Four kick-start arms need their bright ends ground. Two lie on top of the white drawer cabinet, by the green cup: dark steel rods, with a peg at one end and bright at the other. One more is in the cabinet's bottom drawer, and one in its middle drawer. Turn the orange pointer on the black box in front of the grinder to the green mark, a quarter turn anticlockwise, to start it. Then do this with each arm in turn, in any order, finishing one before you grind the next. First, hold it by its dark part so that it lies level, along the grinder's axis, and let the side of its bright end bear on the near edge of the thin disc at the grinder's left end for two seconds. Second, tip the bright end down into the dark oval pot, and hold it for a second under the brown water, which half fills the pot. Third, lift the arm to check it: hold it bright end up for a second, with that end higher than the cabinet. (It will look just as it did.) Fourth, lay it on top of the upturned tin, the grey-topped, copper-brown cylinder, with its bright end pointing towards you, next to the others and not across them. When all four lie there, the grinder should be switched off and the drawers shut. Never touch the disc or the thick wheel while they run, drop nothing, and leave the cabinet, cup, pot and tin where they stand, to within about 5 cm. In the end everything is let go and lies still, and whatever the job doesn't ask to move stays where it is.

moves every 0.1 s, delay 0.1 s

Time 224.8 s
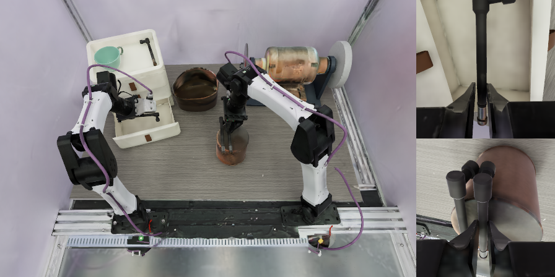C561 R512693367480598505598520504011 L418699388531589533511531406011

hold
hold
hold
hold
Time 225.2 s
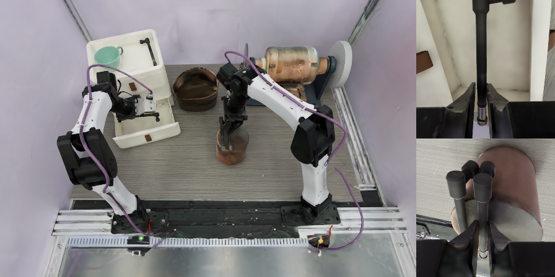C561 R512693367480598505598520504011 L418699388531589533511531406011

hold
hold
hold
hold
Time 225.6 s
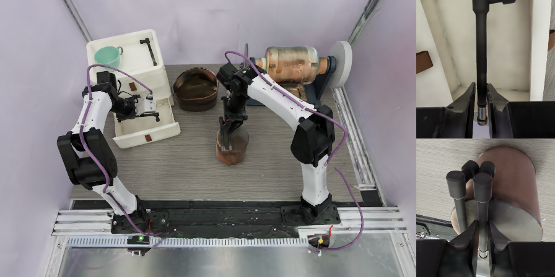C561 R512693367480598505598520504011 L418699388531589533511531406011

hold
hold
hold
hold
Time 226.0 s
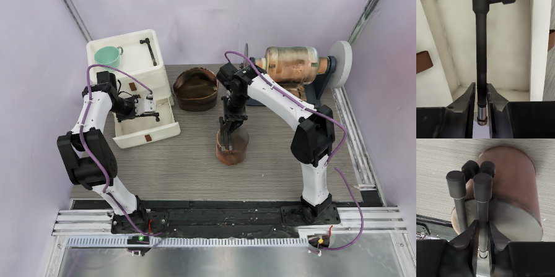C561 R512693367480598505598520504011 L418699388531589533511531406011

hold
hold
hold
hold
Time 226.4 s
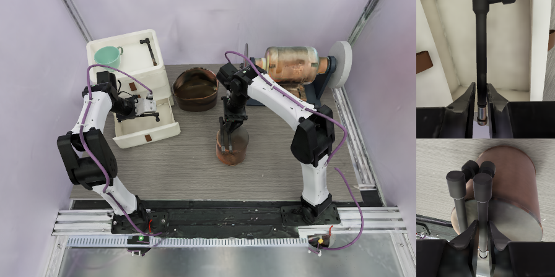C561 R512693367480598505598520504011 L418699388531589533511531406011

hold
hold
hold
hold
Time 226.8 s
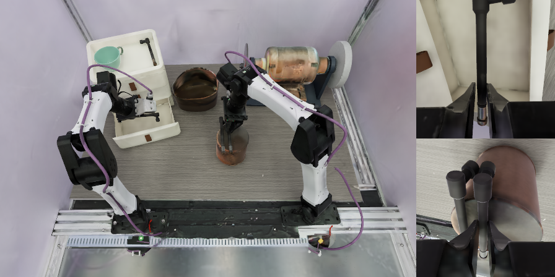C561 R512693367480598505598520504011 L418699388531589533511531405011

hold
hold
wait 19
R500501501500500499514 L504488492504500503490
R500500501500500500508 L508477484508501506490
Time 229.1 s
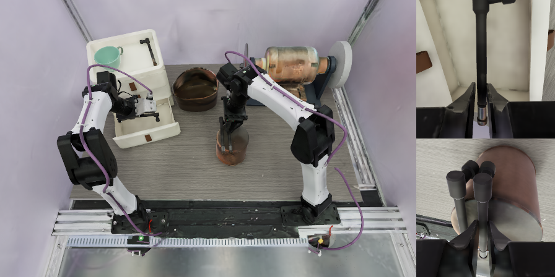C561 R512693367480598505598520504011 L418699388531589532511531405011

R500500501500500500507 L507477485508501506490
R502500500 L512474496512503509490
L514479508513503512490
R503493498 L523491518513505516490
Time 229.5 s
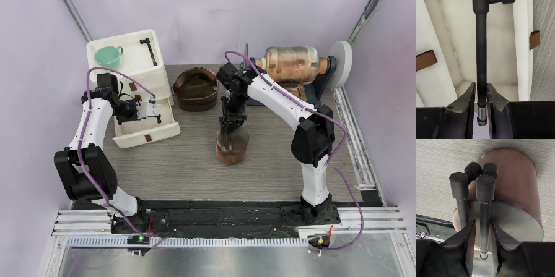C561 R511693368479598506598521505019 L423691383527588539504539408011

R504486496498501500500 L529494526515507518490
R504486496 L517493528514503515490
R504476496498501504500 L516488531517502514490
R502469496498501507500 L517484533520501514490
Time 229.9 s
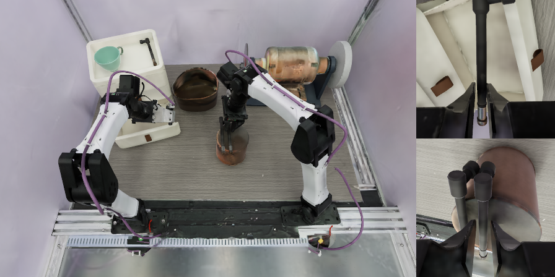C561 R512691368479598506598520504019 L435692386521588542488545411011

R501468495498501508500 L515485531519500513490
R500460494498503512500 L524482529520502512490
R500455492498505514500 L527478529522501511490
R500452491498505515500 L524477528522500510490
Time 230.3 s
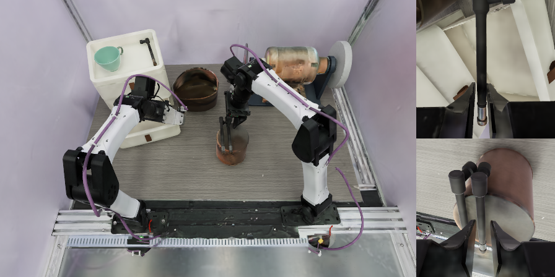C561 R514688370476597506597524501019 L443691390515585550477552418011

R502446492499509516524 L529474526524500509490
R502443491499512517524 L530471525525499508490
R502446490498514516518 L530469524526498507490
R503446490497516516500 L533465521527498506490
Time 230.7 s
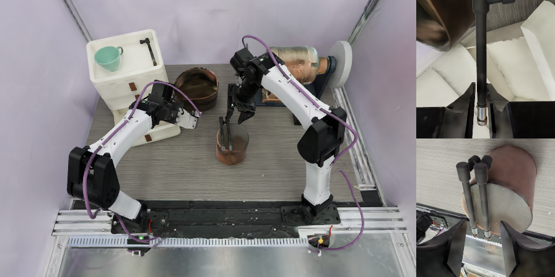C561 R516679371467594509594533492042 L456689391514580559466559427011

R503447491497516516500 L533463519528497504490
R503449491497517515500 L533461517528496503490
R505447490497518516500 L533459516529496502490
R505446489496518516500 L534457516530495501490
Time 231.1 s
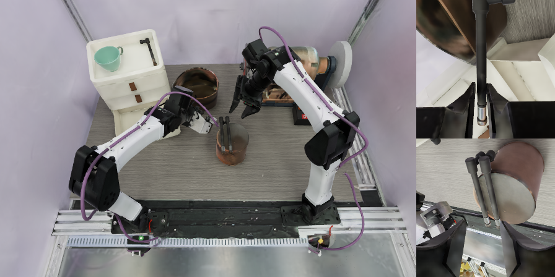C561 R519671372461591514588541477042 L469685391515571569457567439011

R505447488497517516500 L530458516530494501490
R506446487496517517500 L530458515531493501490
R507446486496518517500 L531459515532492502490
R505449485496516516500 L525464515529491502490
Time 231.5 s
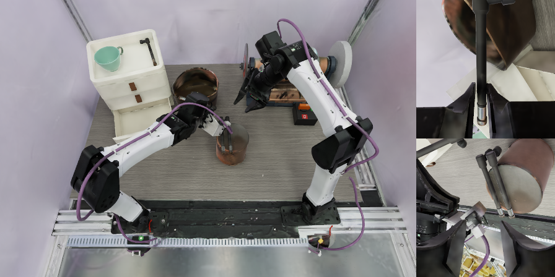C561 R522661373456587520579549462042 L482678390517557580454576455011

R506448485497516517500 L526464510529490501490
R506447484497516517500 L526461505530488500490
R507450484497515517500 L523461503529487498490
R506454485496515516500 L524461496528487497490
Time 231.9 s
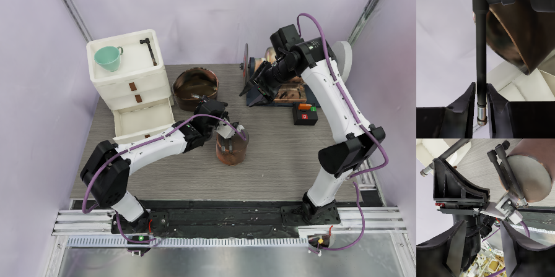C561 R526652372451583527566555449042 L494674389516543589449581470011

R504459486495515515500 L522462491528486495490
R503462487495514515500 L519461487527485494490
R501471490493514513500 L520466482525485492490
R499478492492513512500 L518472477522486492490
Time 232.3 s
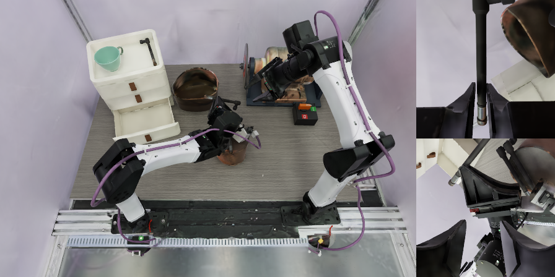C561 R529647373449580531553557438042 L505670383515528595448584484011

R497485494490513511500 L518476474520486492490
R496488493492509509500 L508479482517486492490
R495500497488512508500 L498480491513487491490
R494511502485514507500 L488481500510487491490
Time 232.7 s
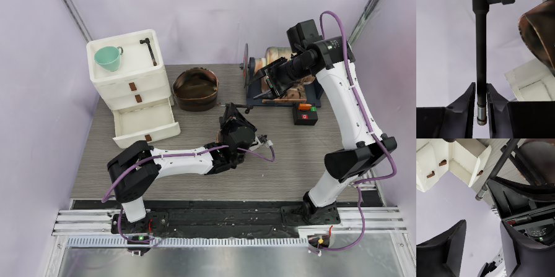C561 R529646373450581531544555429042 L514669375516517597448585493011

R493518505482516507500 L484481504508487491490
R493517507484516506500 L485484504507488492490
R493515508486515505500 L487486504506489492490
R494510507489511504500 L488488504506490492490
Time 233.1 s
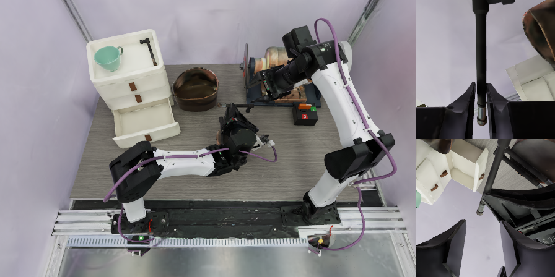C561 R529653375452584526532544416042 L513667375512514598450586494011

R494510506491509503500 L491489503505492493490
R494510504492508503500 L494490502504495494490
R495510502492507503500 L497491501503497495490
R495509501492506502500 L500492501502499496490
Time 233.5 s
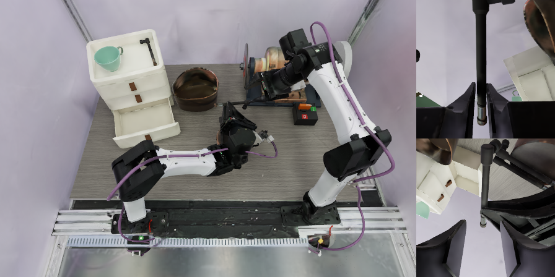C561 R528657377454585524525538411042 L510665376505509599454589494011

R495507501493506502500 L502495501
R494508501493505502500 L503498501
R495509501492505502500 L503502500
R495508500493505502500 L503503500499502502490
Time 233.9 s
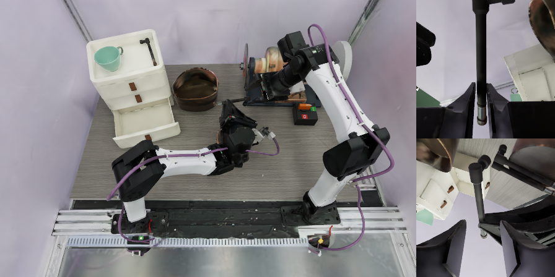C561 R528659378455586523521535409042 L510663376504508600457590495011

R495505499494504503500 L503503500499502502490
R495502498495503503500 L503503500499502502490
R495499498497502503500 L502503500
R495498497497501503500 L503503500
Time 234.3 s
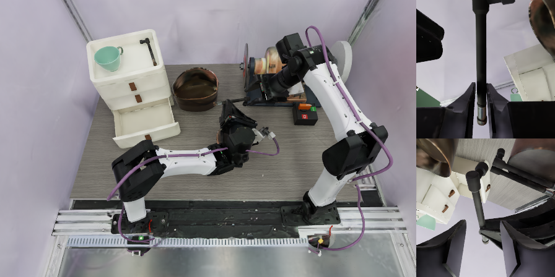C561 R528661378456587521519532407042 L510663376504508600457590495011

R495498497497501503500 L502503500
R496498497497500502500 L502503500
R496499497498500502500 L501503500
R496499496 L500502500
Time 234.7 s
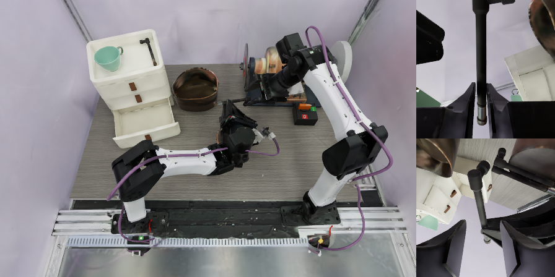C561 R528661379456587521517532407042 L510663376506508600456590495011

R497498496 L499502500
R498498497
R498499497
R499499497
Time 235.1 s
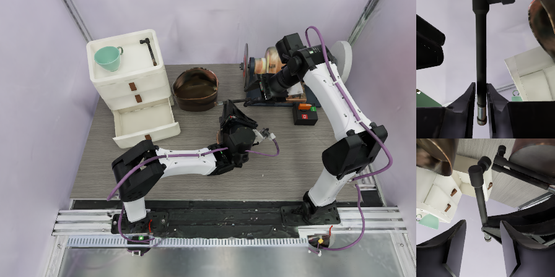C561 R528661378454586521517531406042 L511664376506509599456590495011

R499500498
R500500498
R500500498
hold
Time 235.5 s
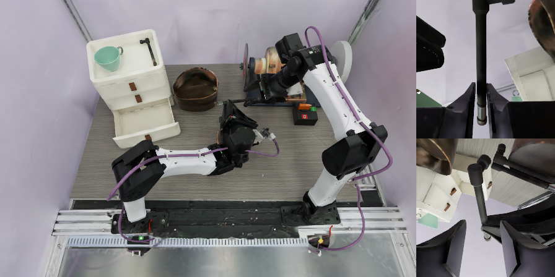C561 R527661378454586520517531406042 L511664376506509599456590495011

hold
hold
hold
hold
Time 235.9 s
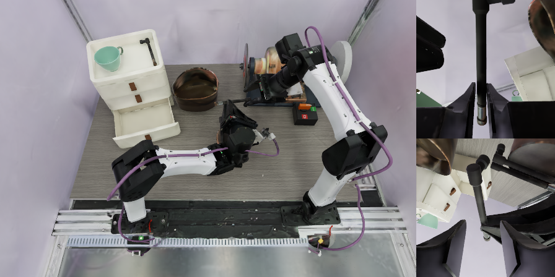C561 R527661378454587520517531406042 L510664376506509599456590495011

hold
hold
hold
hold
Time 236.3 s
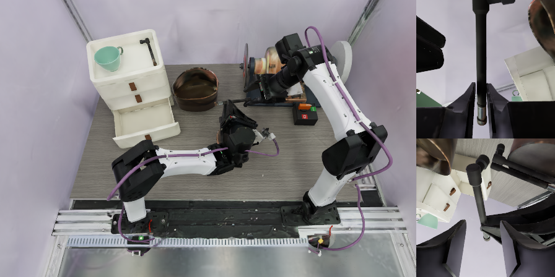C561 R527661378454587520517531406042 L510664376506509599456589495011

hold
hold
hold
hold
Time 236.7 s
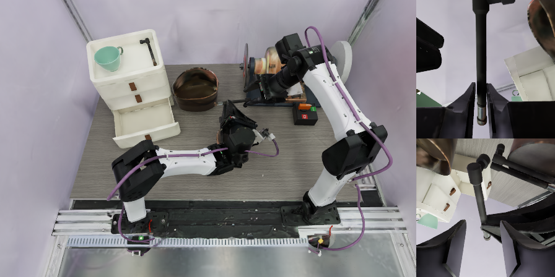C561 R527661378454587520517530406042 L510664376506509599455589495011

hold
hold
hold
hold
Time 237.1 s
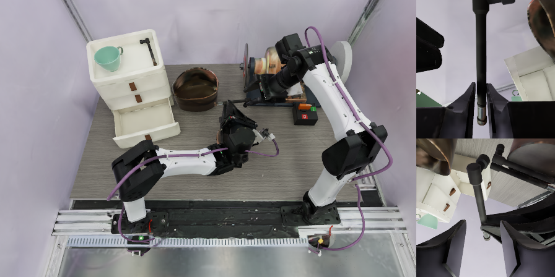C561 R527661378454587520517530406042 L510664376506509599455589495011

hold
hold
hold
hold
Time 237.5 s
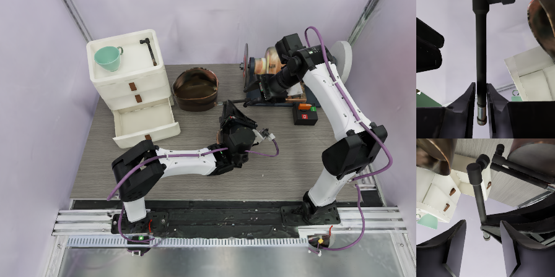C561 R527661378454587520517530406042 L510664376506509599455589495011

hold
hold
hold
hold
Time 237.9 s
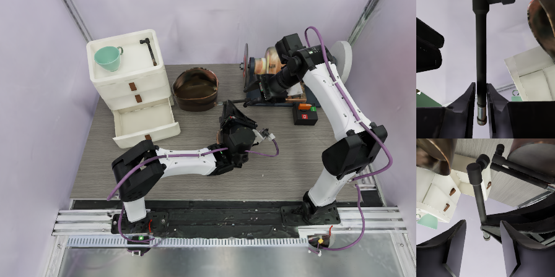C561 R527661378454587520517530406042 L510664376506509599455589495011

hold
hold
R493501502502497501500
R486503504505494503500
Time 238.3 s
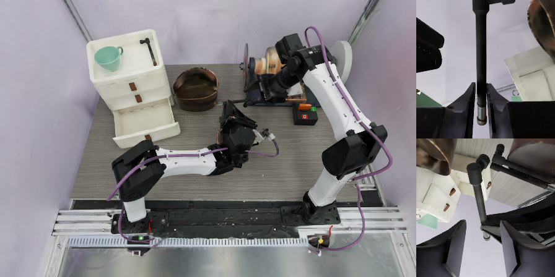C561 R527661378454587520517530406042 L510664376506509599455589495011

R481506505506492503500
R480507507507492504500
R484502508506494504500
R486502509505495504500
